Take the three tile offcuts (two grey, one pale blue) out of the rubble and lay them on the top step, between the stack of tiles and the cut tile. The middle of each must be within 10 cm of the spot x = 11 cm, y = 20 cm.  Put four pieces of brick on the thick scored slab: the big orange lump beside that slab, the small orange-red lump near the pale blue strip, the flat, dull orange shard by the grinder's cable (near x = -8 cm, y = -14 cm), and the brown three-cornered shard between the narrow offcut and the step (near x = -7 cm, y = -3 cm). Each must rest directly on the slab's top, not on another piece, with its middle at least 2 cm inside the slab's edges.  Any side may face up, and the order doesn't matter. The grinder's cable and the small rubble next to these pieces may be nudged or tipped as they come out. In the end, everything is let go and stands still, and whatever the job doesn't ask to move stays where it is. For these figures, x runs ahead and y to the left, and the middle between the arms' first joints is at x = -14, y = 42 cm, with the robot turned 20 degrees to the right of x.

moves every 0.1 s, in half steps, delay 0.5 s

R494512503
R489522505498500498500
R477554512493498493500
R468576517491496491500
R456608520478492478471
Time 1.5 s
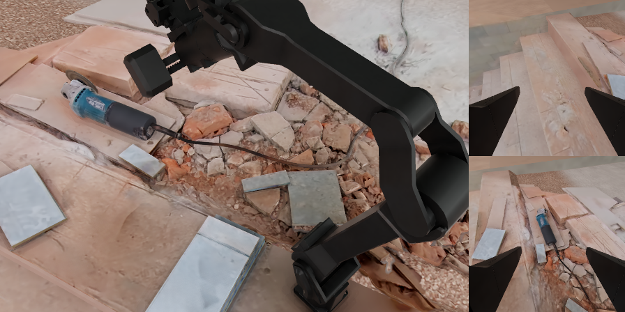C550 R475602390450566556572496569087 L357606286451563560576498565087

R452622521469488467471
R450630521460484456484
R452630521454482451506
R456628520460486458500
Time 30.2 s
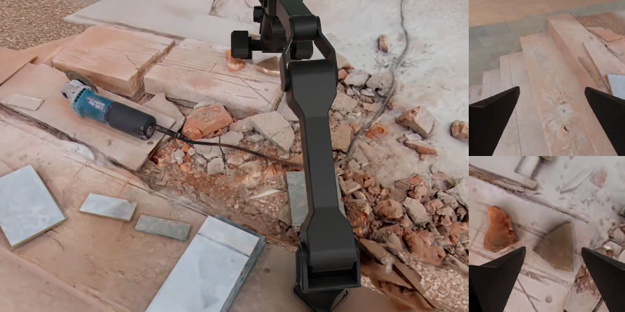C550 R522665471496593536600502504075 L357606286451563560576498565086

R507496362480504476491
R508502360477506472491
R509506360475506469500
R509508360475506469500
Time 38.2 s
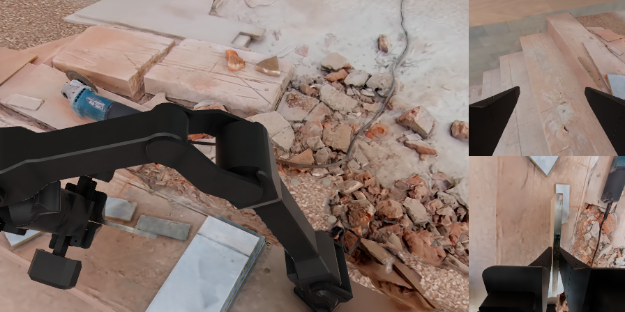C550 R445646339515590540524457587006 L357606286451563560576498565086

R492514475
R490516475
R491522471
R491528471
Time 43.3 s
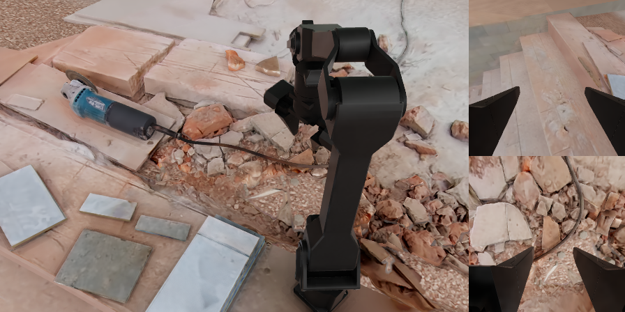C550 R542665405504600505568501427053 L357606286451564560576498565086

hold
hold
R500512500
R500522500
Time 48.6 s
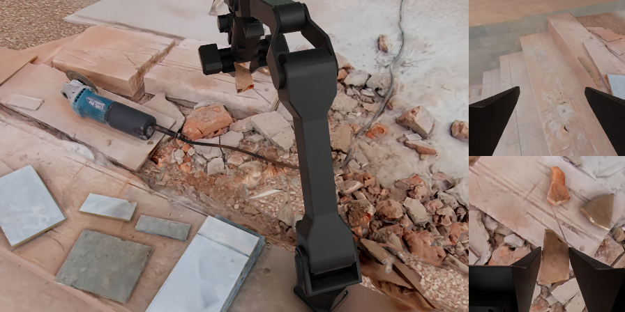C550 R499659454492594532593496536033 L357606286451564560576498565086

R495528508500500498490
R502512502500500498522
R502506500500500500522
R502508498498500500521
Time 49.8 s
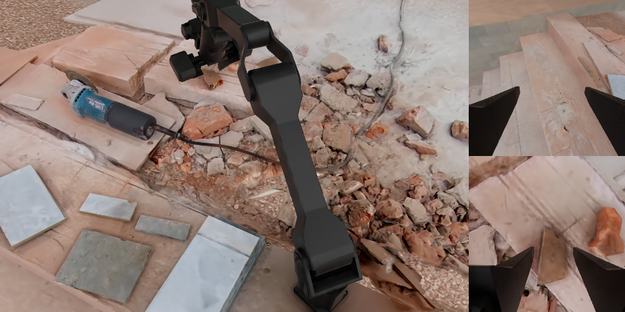C550 R484669464488593534587493550053 L357606286451564560576498565086

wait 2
R500488500
R500472500502500500500
R497454490502512504500
R494444479499524506500
R490456463491546509500
R487474452487560511500
R489490453485572513529
R490496457486576517529
R490500463488578519520
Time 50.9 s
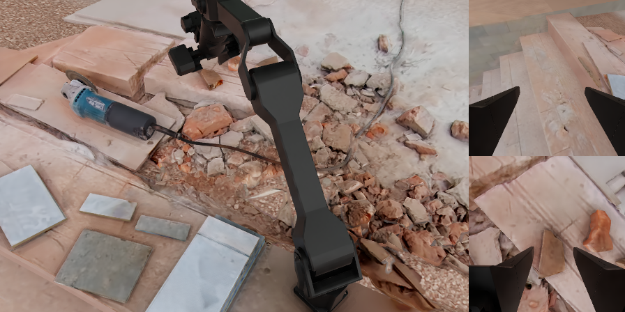C550 R484661462489593536590495543053 L357606286451564560576498565086

R491502465488578521500
R489502465486578521500
R490506463484576523500
R488508461482576522500
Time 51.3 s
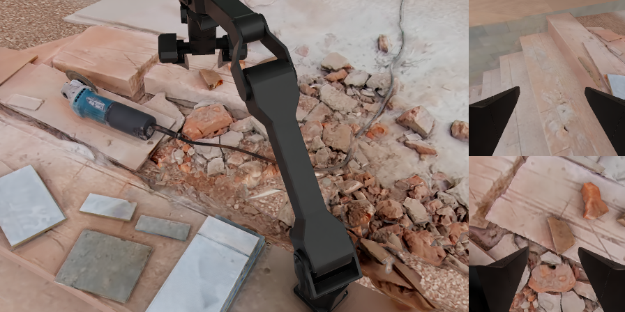C550 R483657454496595530600504498085 L357606286451564560576498565086

R486512454478576522500
R485518446474566516500
R483528442471558509500
R486530456478534504500
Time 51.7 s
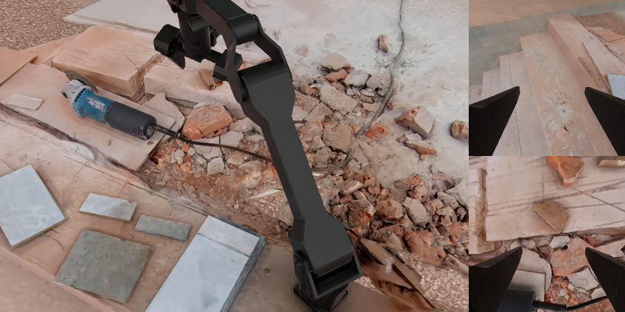C550 R483658447499597523583514446085 L357606286451564560576498565086

R493528473486516499500
R495516487494504499500
R498506496
hold
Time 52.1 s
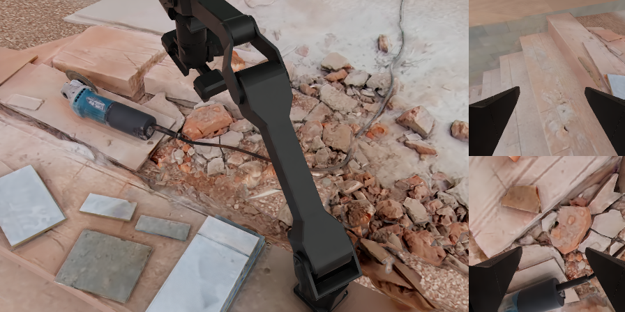C550 R481662437496600508548509413085 L357606286451564560576498565086

hold
hold
R500512500498500498500
R502524500
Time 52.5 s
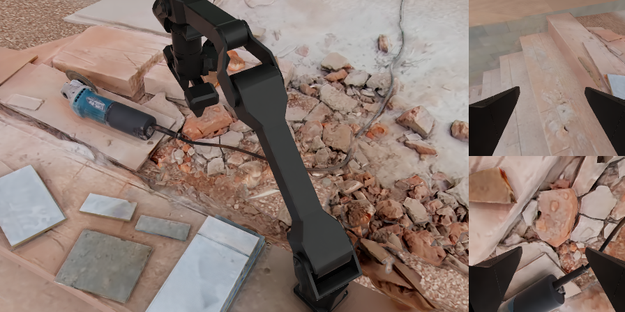C550 R480666433496600502541503409085 L357606286451564560576498565086

R508548501492506495500
R510566503488512495500
R508564503492510495500
R502554500
R500540502
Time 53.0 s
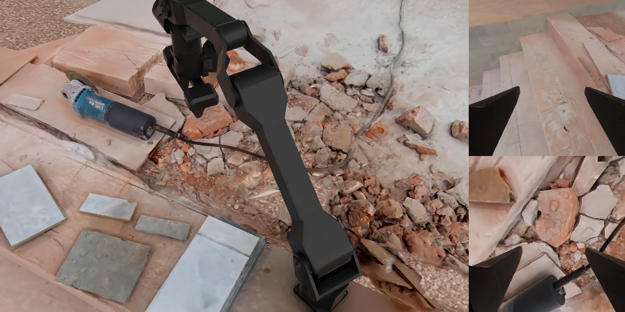C550 R480668433497600501541502409085 L357606286451564560576498565086

R500532500
R502518500498500500460
R502508500498500500460
R500500502500500500460
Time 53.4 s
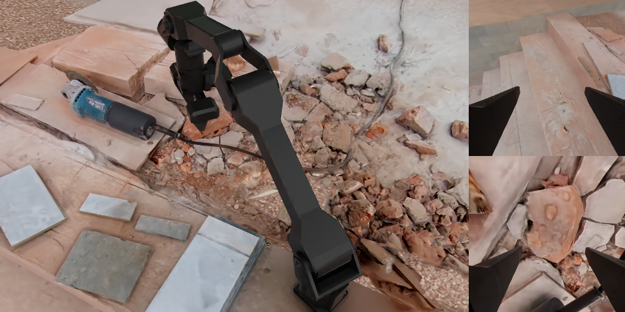C550 R482679433499600497536497407085 L357606286451564560576498565086

R500500500500500500460
R500500500500500500460
R500500500500500500460
R500492500
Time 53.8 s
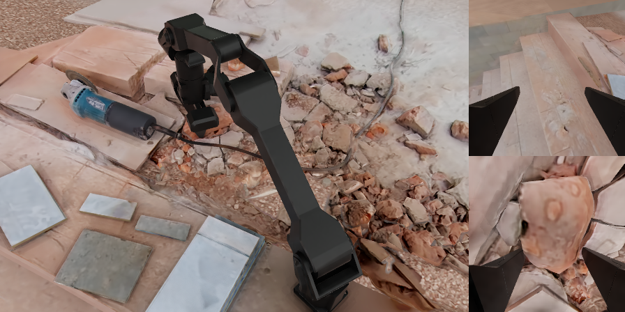C550 R482684433500600496536496407071 L357606286451564560576498565086

R500484498
R500466500
R498450502
R505426507508504505490
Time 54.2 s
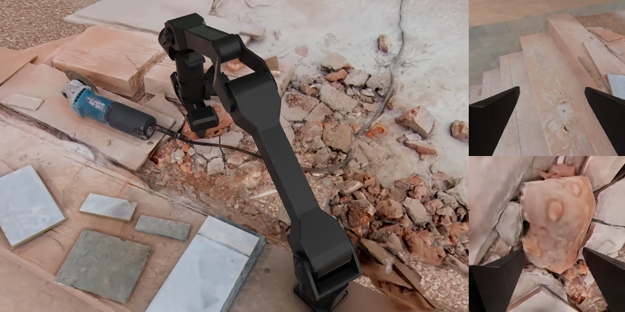C550 R482684433500600496536496407071 L357606286451564560576498565086

R513414509511506507490
R539416528515524510490
R564424546517540510490
R587448561515556511490
R596466570515566513490
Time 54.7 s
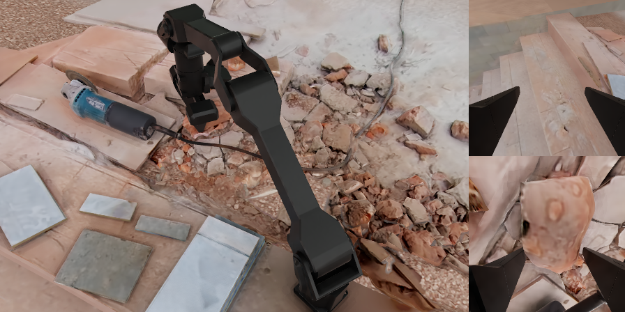C550 R482675433499600496536497407071 L357606286451564560576498565086

R592494565513556511490
R588510563511542509490
R558532544506520505490
R536542528500510502490
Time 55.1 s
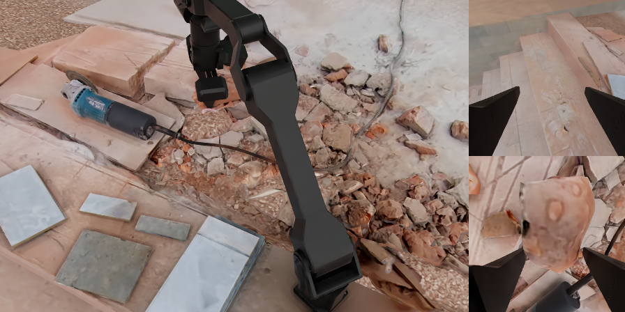C550 R494661440494599508512509401071 L357606286451564560576498565086

R513540511
R504528504496500500490
R500512502498500500517
R500502500500500500517
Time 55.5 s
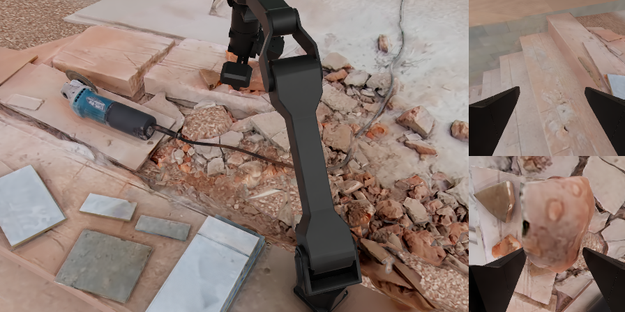C550 R511663451492598517480515403071 L357606286451564560576498565086

R500500500500500500516
hold
hold
hold
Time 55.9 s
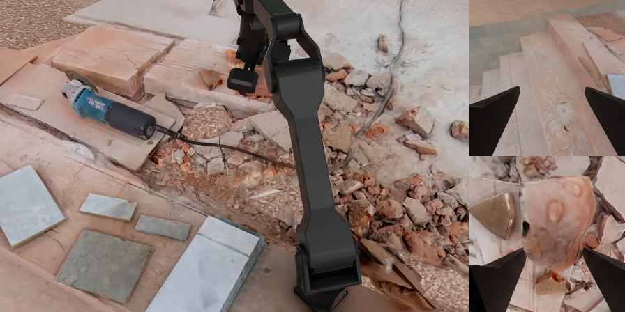C550 R512669452492598515479514403071 L357606286451564560576498565086

hold
hold
hold
hold
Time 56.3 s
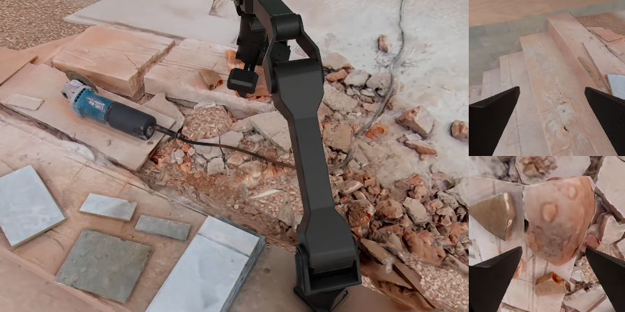C550 R512669452492598515479513403086 L357606286451564560576498565086

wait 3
R500488500502500500500
R500472500506500501500
R501442490508500503500
R504418482506500503500
R508416459498500500500
R512422441492500497500
R511450449492500497500
R507468467
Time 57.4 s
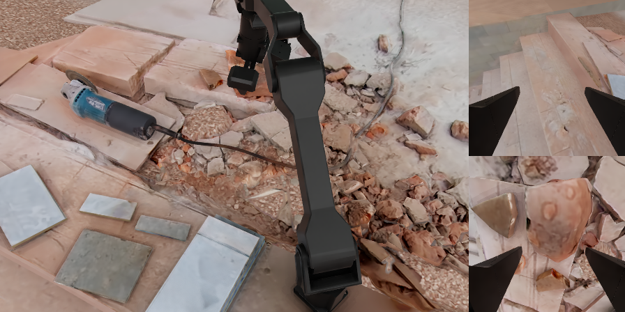C550 R512664452492598518479516403086 L357606286451564560576498565086

R503488486
R500496496
hold
hold
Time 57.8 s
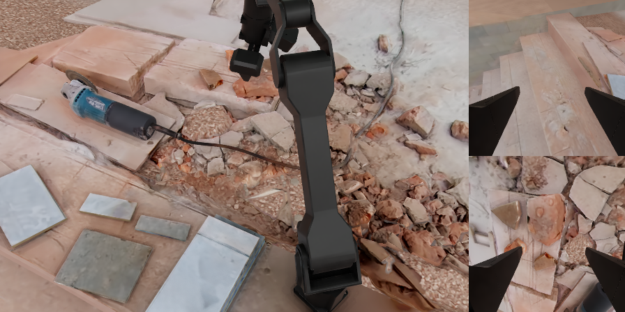C550 R514648443492598516479514403086 L357606286451564560576498565086

hold
hold
hold
hold
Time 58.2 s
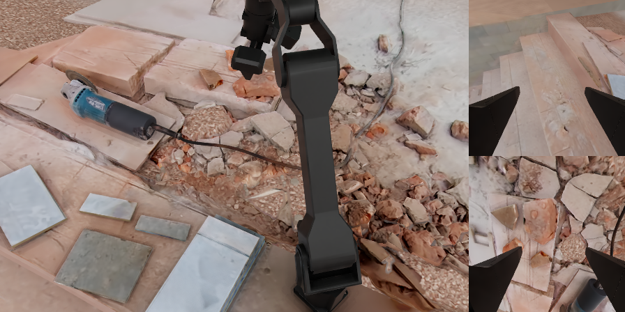C550 R514647441492599515479513403086 L357606286451564560576498565086

hold
hold
hold
hold
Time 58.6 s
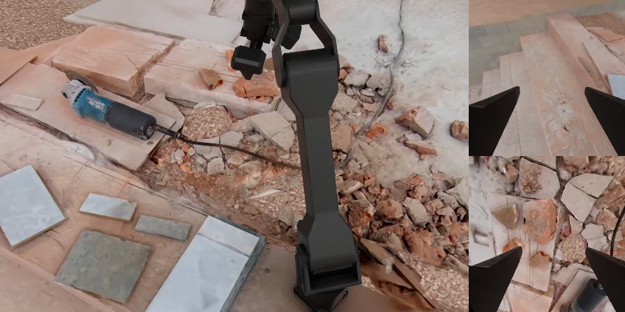C550 R514647441492599515479513403086 L357606286451564560576498565086

hold
hold
hold
hold
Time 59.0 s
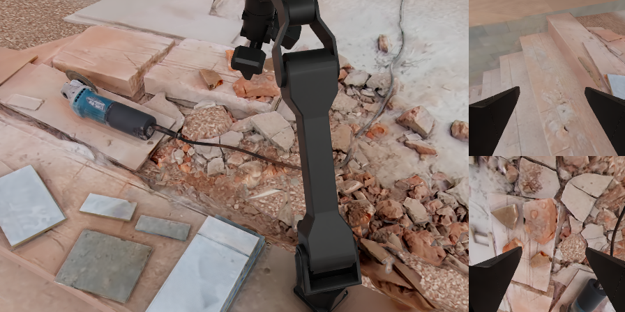C550 R514647441492599515479513403086 L357606286451564560576498565086

done
